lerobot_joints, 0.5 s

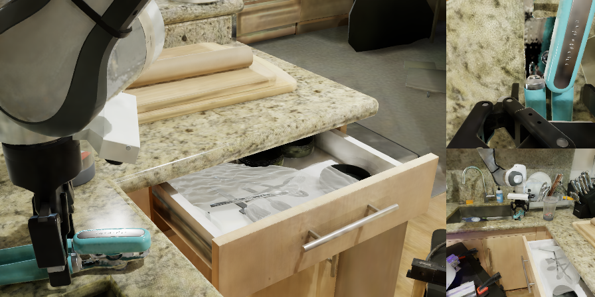R joints 29 28 -17 -114 12 139 -27, 591 128 182, -2 -1 -100, -51 86 0, 74. Camera 236 538 590, 32 -83 -46, -93 -36 0
{"j1.pos": 28.8, "j2.pos": 28.0, "j3.pos": -16.9, "j4.pos": -113.6, "j5.pos": 12.0, "j6.pos": 138.8, "j7.pos": -27.2, "grip.pos": 83}

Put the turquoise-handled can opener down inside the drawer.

{"j1.pos": 28.7, "j2.pos": 28.2, "j3.pos": -16.5, "j4.pos": -113.9, "j5.pos": 12.2, "j6.pos": 140.9, "j7.pos": -28.4, "grip.pos": 33}
